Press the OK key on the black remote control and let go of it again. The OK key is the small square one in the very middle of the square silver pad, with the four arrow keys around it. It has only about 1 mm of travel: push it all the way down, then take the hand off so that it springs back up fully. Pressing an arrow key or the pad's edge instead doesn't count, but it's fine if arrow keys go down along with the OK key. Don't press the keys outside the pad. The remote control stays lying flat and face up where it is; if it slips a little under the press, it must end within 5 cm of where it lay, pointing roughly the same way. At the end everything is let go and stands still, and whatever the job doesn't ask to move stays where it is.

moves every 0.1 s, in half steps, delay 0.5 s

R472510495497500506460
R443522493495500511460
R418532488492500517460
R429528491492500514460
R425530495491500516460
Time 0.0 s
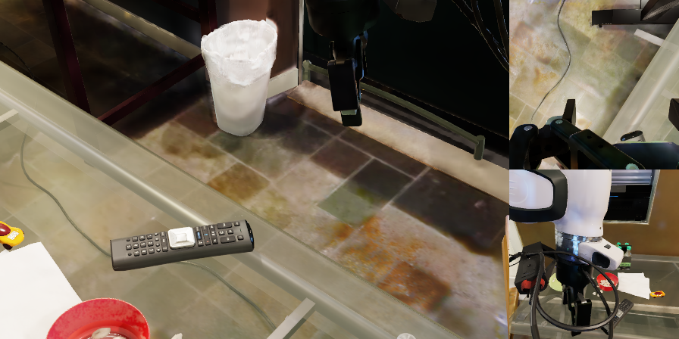C541 R527630428521598505482509402089e605516366

R416532498489500517460
R407534497488500519460
R424528499489500514465
R422532501489498514475
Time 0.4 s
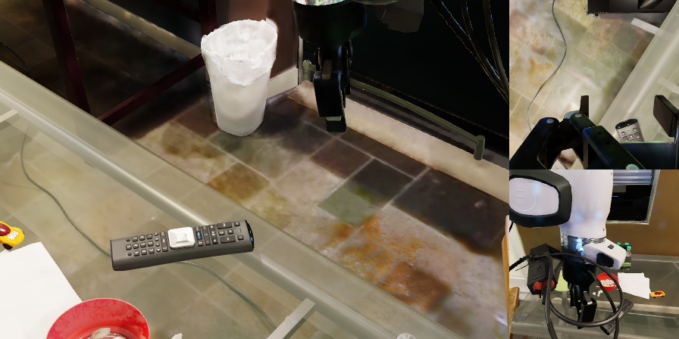C541 R520632427516599504482507402060e603516367

R418536502491498516485
R408542501489498520495
R426534502492498514500
R425540503492498514500
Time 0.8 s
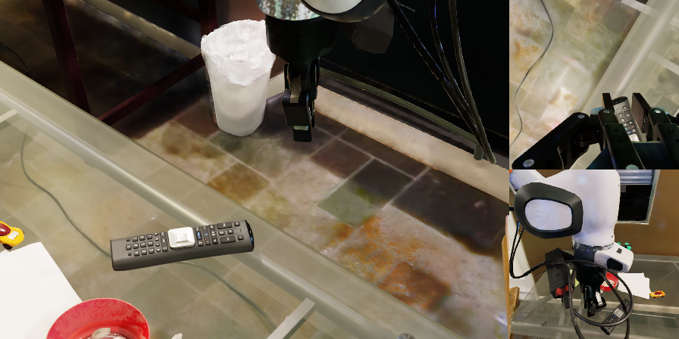C541 R510637425507600500481501402020e596517369

R421544502492500517500
R412550499489500520500
R429542502491498516500
R429548502493498516500
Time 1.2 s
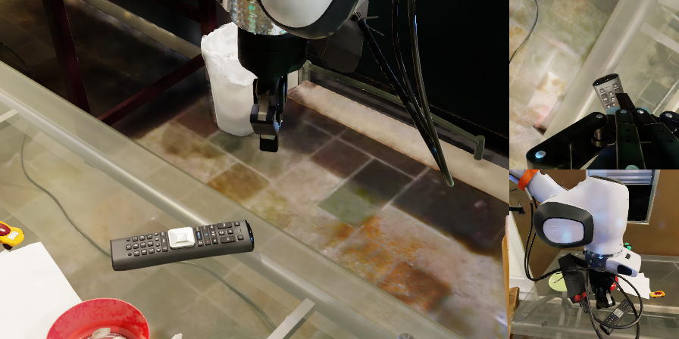C541 R498644423498600495481495402000e587518372

R425554501492498517500
R419558498492498520500
R431550500493498516500
R441550504495498514500
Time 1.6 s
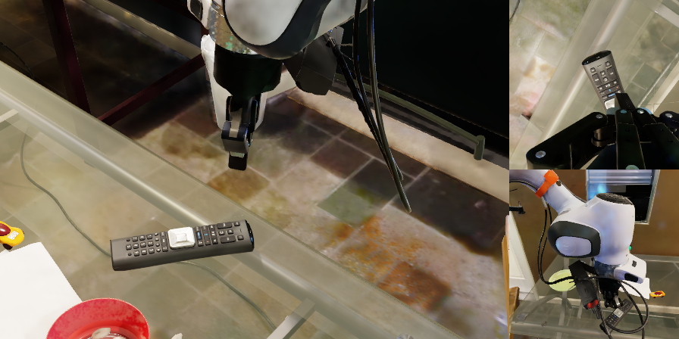C541 R488650422490599491481489402000e579520375

R449544507493498513500
R456540508493498513500
R461534510495498511500
R466528509497498511500
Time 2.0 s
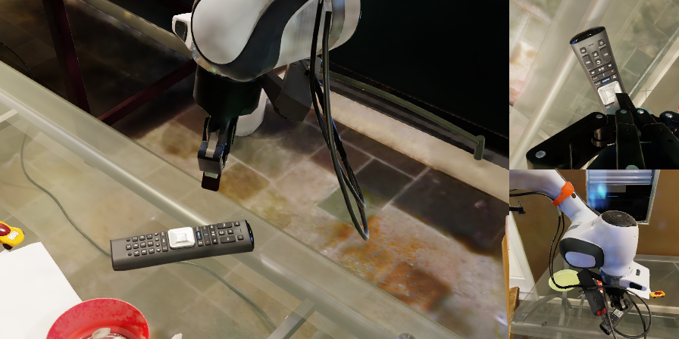C541 R479658420482597487482484403000e571524377

R468522508496500510500
R472518506496500510500
R472516506497500509500
R473514508497498509500
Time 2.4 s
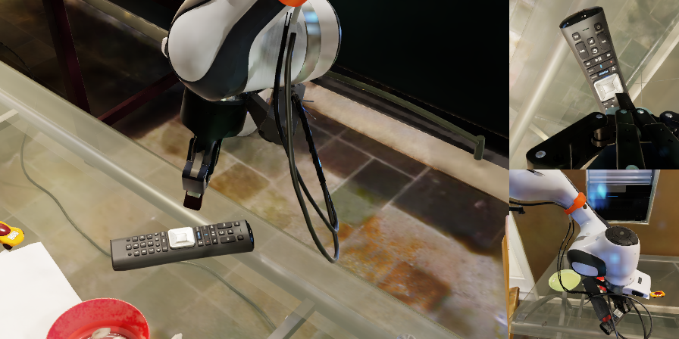C541 R475664420478596485483481403000e565527379

R473516508497498509500
R476512508497500509500
R480508509499500507500
R483502509
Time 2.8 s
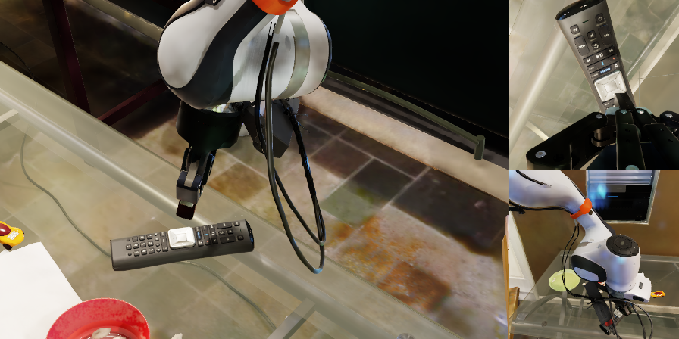C541 R472668420475595483484479404000e561529381

R485498507
R485498507
R486498506
R489500506
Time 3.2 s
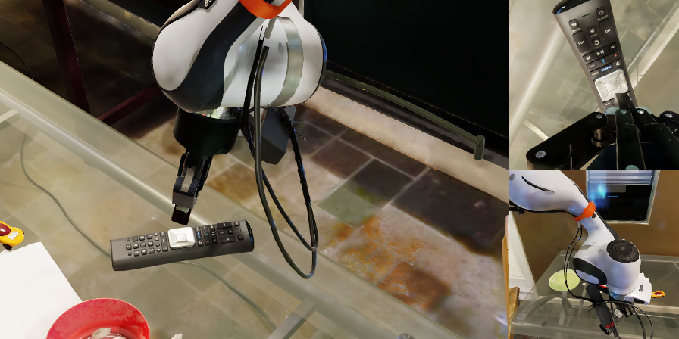C541 R471670420473595482485478404000e560531382

R493500504
R497502503
hold
hold
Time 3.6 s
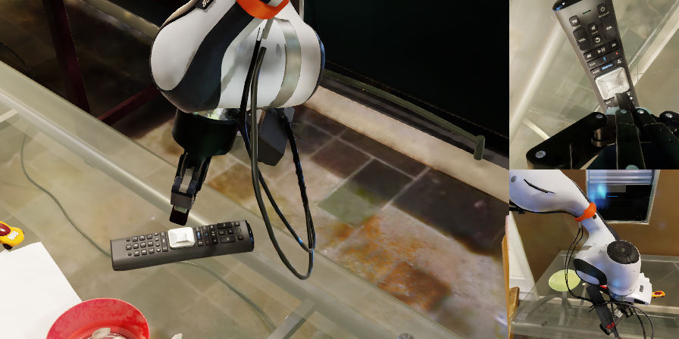C541 R470670420472594482485478404000e560531382

hold
hold
hold
R500508492
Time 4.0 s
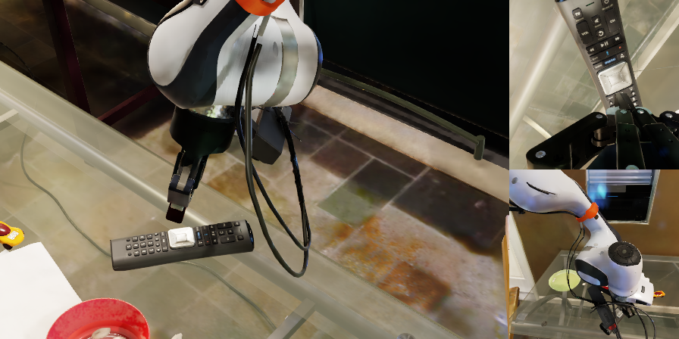C541 R469670421471594482485477404000e559531383

R498516487
R498522482
R500526486
R503526491
R503522497
R503518500
R501516501
R501514501
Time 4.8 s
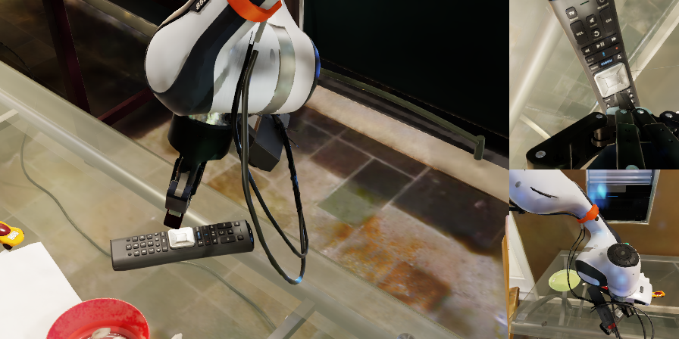C541 R468672419470594482485477404000e558532384

R499514501
R499510501
R499508501
R499506501
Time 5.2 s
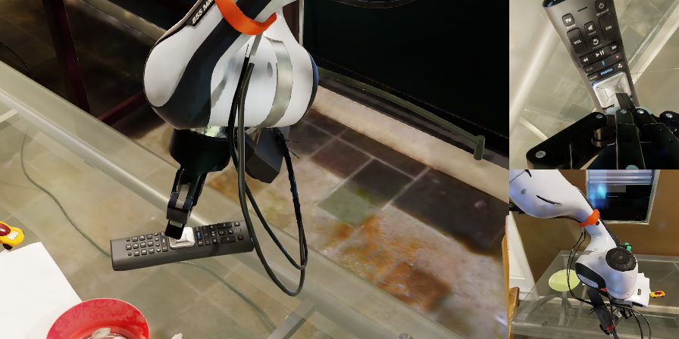C541 R468675418471594482485477404000e556534384

R500506500
R501506501
R501506501
R501506501
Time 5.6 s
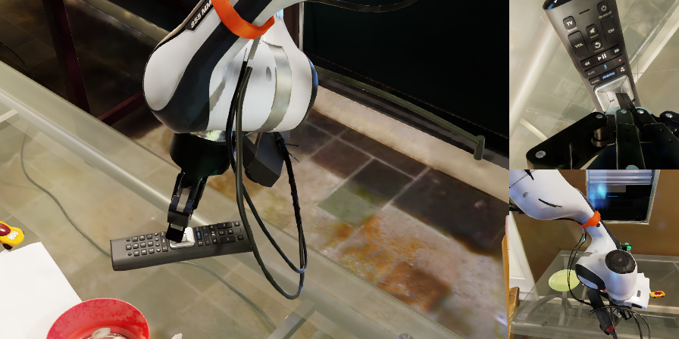C541 R468676418471594482485477404000e556534384

R501506501
R501506501
R501506501
R501506501
R501506501
R501506501
R501458501
R501410501
R501362501500500500540
R507324496499500499540
R514350488497502497540
R522394482496502496540
R528442479496502493540
R533476479497502492540
R532486481497502492540
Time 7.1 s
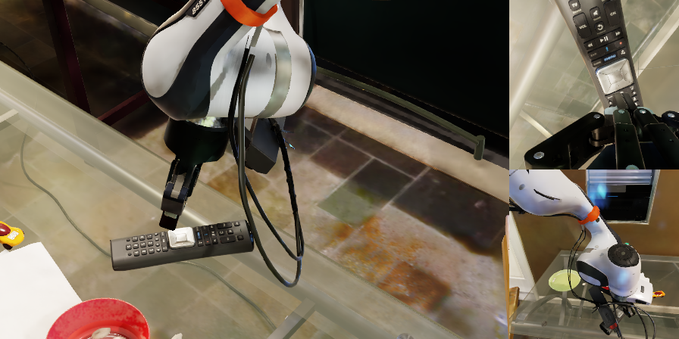C541 R466667421469594483487479403013e560531383

R529484484497502492538
R524478487498502493528
R515478490500502497519
R510482493500502500510
